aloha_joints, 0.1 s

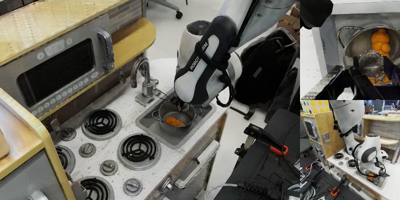R joints -12 61 -5 -101 -4 171 -11, 615 -191 95, 13 -11 -98, 1 99 -11, 44. Camera 241 400 804, 47 -53 -70, -75 -67 0
[-0.215, 1.058, -0.081, -1.763, -0.063, 2.987, -0.190, 0.49]

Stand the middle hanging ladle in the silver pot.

[-0.215, 1.158, -0.082, -1.664, -0.059, 3.005, -0.183, 0.04]
